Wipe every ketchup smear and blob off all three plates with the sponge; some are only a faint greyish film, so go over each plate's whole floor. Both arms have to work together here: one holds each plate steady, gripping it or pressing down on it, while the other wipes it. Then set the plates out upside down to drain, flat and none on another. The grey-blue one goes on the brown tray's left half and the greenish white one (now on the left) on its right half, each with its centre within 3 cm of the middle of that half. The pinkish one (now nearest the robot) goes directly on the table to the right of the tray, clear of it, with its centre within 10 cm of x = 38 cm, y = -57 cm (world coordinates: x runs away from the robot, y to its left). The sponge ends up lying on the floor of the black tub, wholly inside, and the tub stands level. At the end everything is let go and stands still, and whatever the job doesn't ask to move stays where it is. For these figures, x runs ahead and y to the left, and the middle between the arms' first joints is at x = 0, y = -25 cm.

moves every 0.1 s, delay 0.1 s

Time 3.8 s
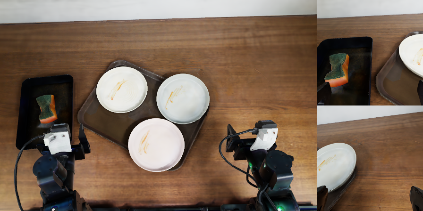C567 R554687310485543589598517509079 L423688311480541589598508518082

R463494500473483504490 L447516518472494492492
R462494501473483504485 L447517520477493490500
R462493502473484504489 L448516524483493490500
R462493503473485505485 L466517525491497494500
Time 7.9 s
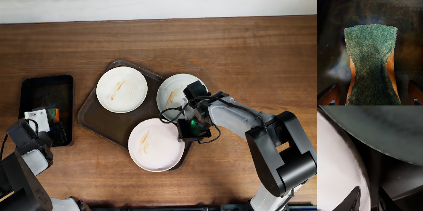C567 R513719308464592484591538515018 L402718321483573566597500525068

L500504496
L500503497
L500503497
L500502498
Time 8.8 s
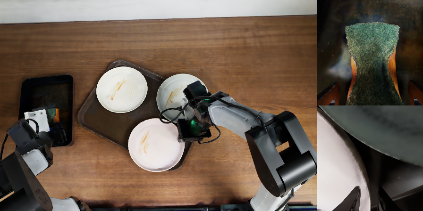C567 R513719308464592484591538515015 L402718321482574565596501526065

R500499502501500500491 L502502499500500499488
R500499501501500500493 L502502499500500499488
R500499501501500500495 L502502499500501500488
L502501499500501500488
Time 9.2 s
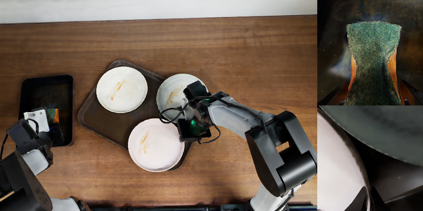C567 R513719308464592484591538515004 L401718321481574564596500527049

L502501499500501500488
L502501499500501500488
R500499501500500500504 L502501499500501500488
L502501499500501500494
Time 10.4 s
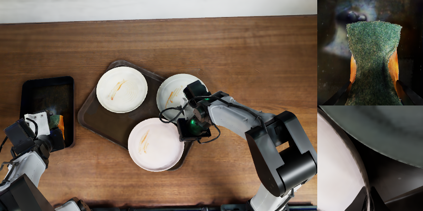C567 R513719309464592484591538515004 L409710313490583554597495525044

L546442508510524504500
L561461499506528503500
L564468496505529503500
L564472496505528503500
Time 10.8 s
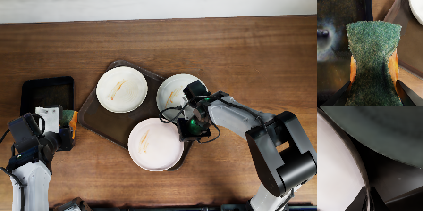C567 R513719309464592485591538516004 L428697311505582558600495498044

L565476495505527503500
L567481495504526502500
L567484494504525502500
L567489493503523501500
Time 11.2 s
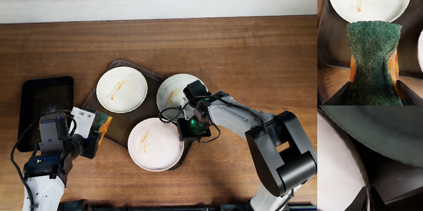C567 R513718309464592485591538516004 L454694307525581553592497461044

L568492492503523501500
L567496492502522500500
L566500492501522500500
L550502493500516501500
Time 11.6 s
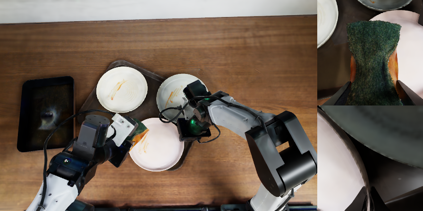C567 R513718309464592485591538516004 L479695301541581541574497433044

L537499496500511501500
L520491505503504500500
L510486510504500498500
L505483513505498498500
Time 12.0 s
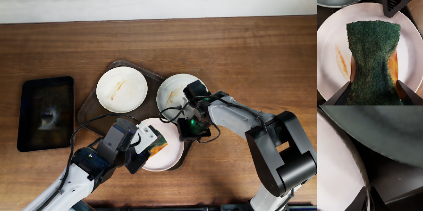C567 R513718309464592485591538516004 L487700296543584532566495425044

L505482513505498498500
L505482513505498498500
L504484512505498498500
L503488509504499498500
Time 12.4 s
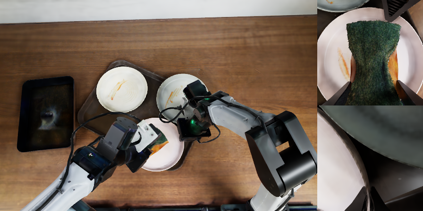C567 R513718309464592485591538516004 L488698298544583534566496425044

L501493505
L501495504
L500496503
L500497502
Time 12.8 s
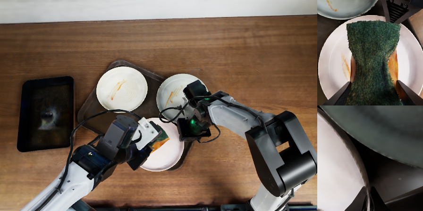C567 R513718309464592485591538516004 L488696299544582536566497425044

hold
hold
hold
hold
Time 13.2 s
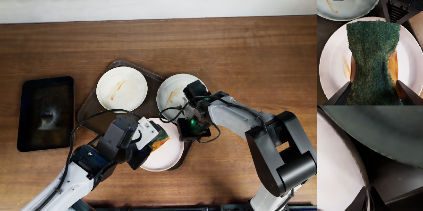C567 R513718309464592485591538516004 L488696299545582536566497425044

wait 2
L504519503501500499506
L508537507503500497500
L501560495497499501500
L492573481489500506500
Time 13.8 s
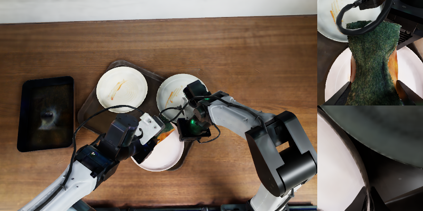C567 R513718309464592485591538516004 L492700305550575544567499425044

L490561479490500506500
L491549481492500505500
L494538489494501503500
L496531498496502502500
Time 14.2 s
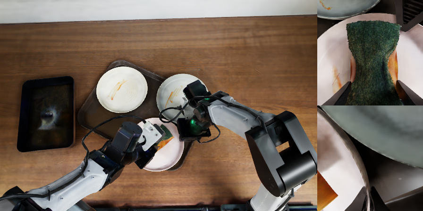C567 R513718309464592485591538516004 L492713304549577541567498426044

L490526503495503502500
L484523505493504503500
L477519488493506503500
L469521470492506505500
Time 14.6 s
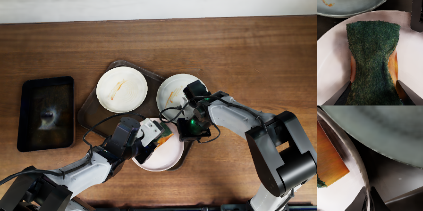C567 R513718309464592485591538516004 L490716309550577540566496425044

L477520452493509505500
L489518443493512504500
L512515453494518502500
L531512465495522500500
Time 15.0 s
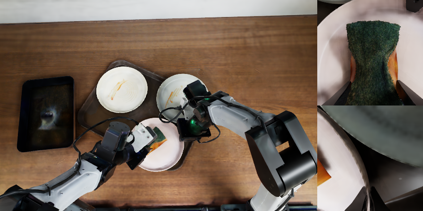C567 R513718309464592484591539516004 L487715301552577537560498420044

L531513482494524499500
L524513494493525499500
L512513504495527499500
L504513510496528498500
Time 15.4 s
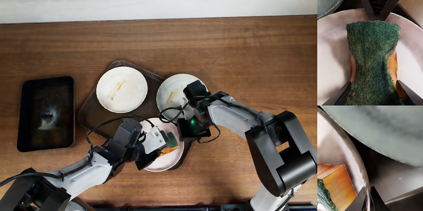C567 R513718309464592484591539516004 L497716302560577523541495409044

L490513511498528499500
L479513512500527499500
L469512507501525500500
L465513502502523501500
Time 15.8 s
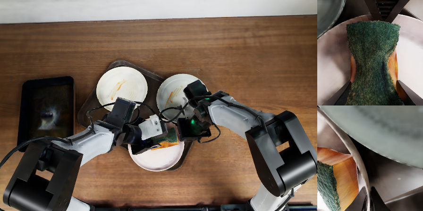C567 R513718309464592484591539515004 L493716309565576505519490402044

L471513485502524501500
L478512471502525500500
L490512463501524500500
L498512460499523501500
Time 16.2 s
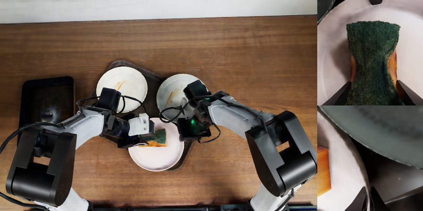C567 R513718309464592484591539515004 L486716307566575494498494400044

L509512463497520501500
L518512466496518502500
L524513481495517502500
L525515495494516502500
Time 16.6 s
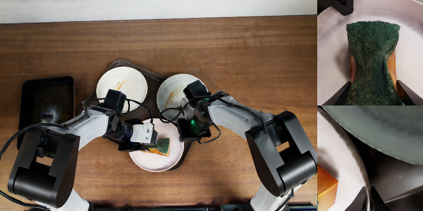C567 R513718308464592484591539515004 L491715302564575484480496402044

L511517512494512502500
L499517522496509501500
L486512510498506501500
L477507497500504502500
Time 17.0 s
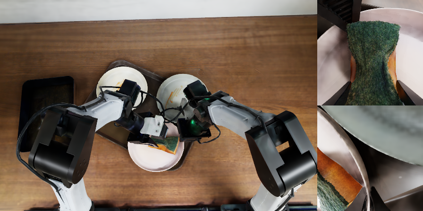C567 R513718308464592484591539515004 L495716307562574474471491405044

L479491488500503503500
L483476483498503504500
L489457490499502502500
L494444501
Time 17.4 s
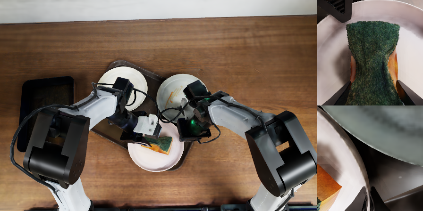C567 R513718308464592484591539515004 L490710304558576470469487406044

L484448527504497497500
L471458543505493496500
L459472556506490496500
L456483558505489496500
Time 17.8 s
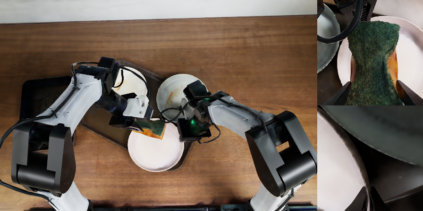C567 R513718308464592484591539515004 L481692319562577482478495403044

L455497559503489496500
L455504560503488496500
L456516558502488496500
L458523554500489496500
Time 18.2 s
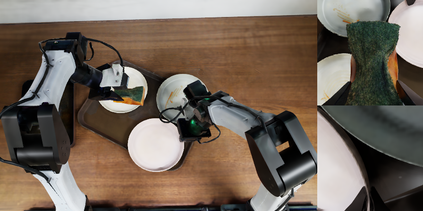C567 R513718308464592484591539515004 L465690343563577499494504400044

L469527538498492495500
L479526525497494495500
L493517509497497495500
L500509503497499495500
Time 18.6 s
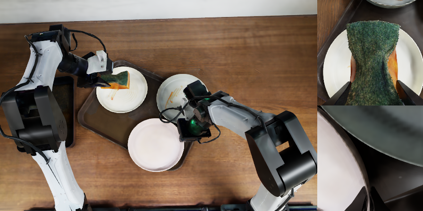C567 R513718308464592484591539515004 L455697354563577504502504400044

L503506499497500495500
L504506498497500495500
L504508496496500495500
L504508496496500495500
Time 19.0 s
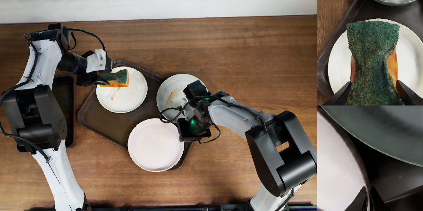C567 R513718308464592484591539515004 L455697355564577505502505400044

L503507497497500496500
L502503497498500497500
L502501497
L501501498
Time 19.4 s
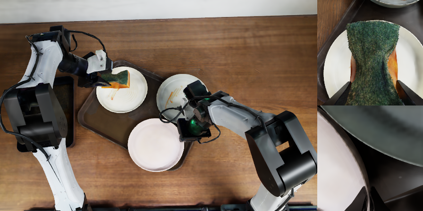C567 R513718308464592484591539515004 L455698355566575504502503400044

L500502498
L500502498
L500502498
L500502498
L500502498
L500502498
L500502498
L500502498
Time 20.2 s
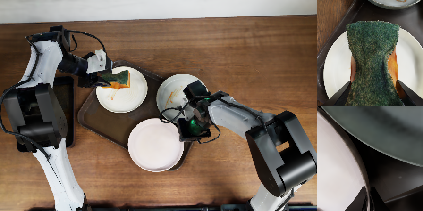C567 R513718308464592484591539515004 L456698354566575503502502400044

hold
hold
hold
hold
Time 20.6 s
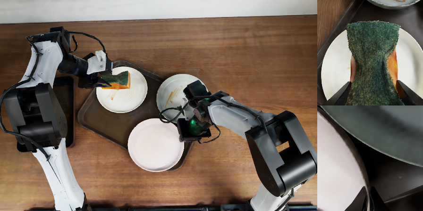C567 R513718308464592484591539515004 L456698354567575503502502400044

R501484496500499499500
R501468492500498499500
R508458505514491503500
R511453524529485509500
R522455531537480509500
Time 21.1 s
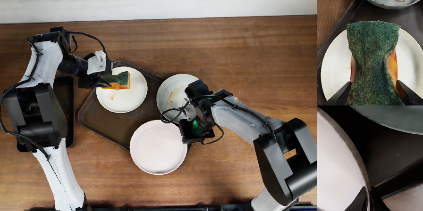C567 R515709309464593491590537524004 L456699354567575503502502400044

R534463528538479505500
R539469523537479499500
R538469522538479496500
R537468522539480493500
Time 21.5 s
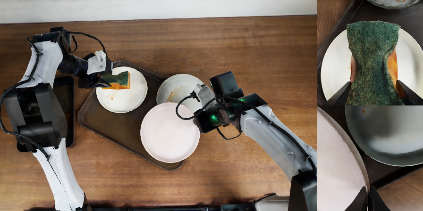C567 R527696320460588524583524551004 L456699354567575503502502400044

R538468522538481490500
R538469521537483486500
R538469522537485484500
R538470521536487480500
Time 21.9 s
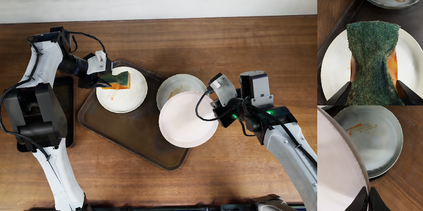C567 R539684330463575556575489565004 L456699354566575503502502400044

R538470520535490478500
R538470519533492475500
R539471519532495473500
R540472520531498470500
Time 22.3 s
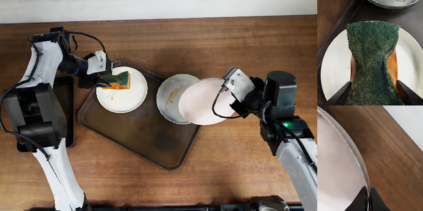C567 R552671340474553581564447555004 L455699354566575503502502400044

R540474519530501469500
R541482518528505467500
R541490517527508466500
R541505516523511466500
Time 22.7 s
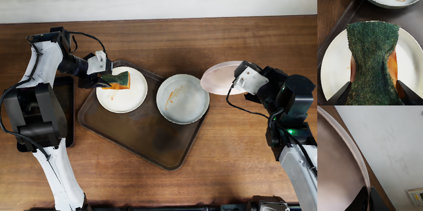C567 R564658348490520597543413522004 L455699354566575503502502400044

R542520515519514466500
R540532514514516468500
R538538514509517470500
R529546512500513478500
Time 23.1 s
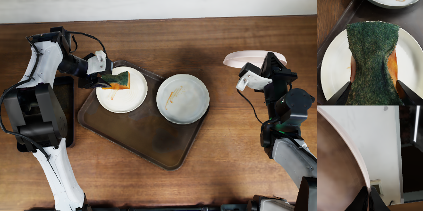C567 R575661355507492599513401491004 L455699354566575503502502400044

R521549509493509485500
R512533503493506492500
R507516499497503495500
R505504497499502497500
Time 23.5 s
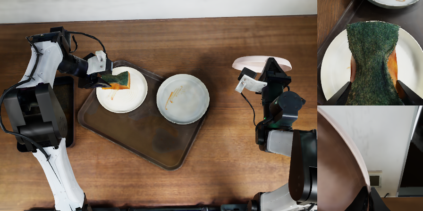C567 R579673358512496599501400496004 L455699354566575503502502400044

R504505497
R504506497
R504506497
R503505497
